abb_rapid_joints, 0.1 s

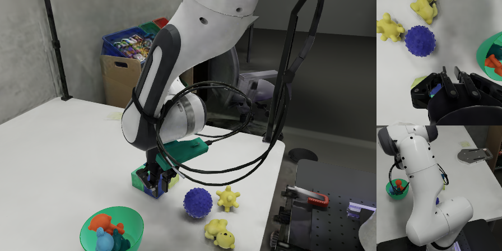R joints 17 39 -18 -122 38 157 -4, 548 -40 88, 3 5 -100, 47 88 5, 30. Camera 242 506 644, 33 -81 -49, -93 -38 0
MoveAbsJ [16.7,39.5,-17.9,-122.4,38.2,157.4,-3.8], vmax, fine, tool0;
g_MoveTo 29.9;

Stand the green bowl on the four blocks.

MoveAbsJ [20.0,35.5,-17.0,-127.5,43.7,161.4,3.3], vmax, fine, tool0;
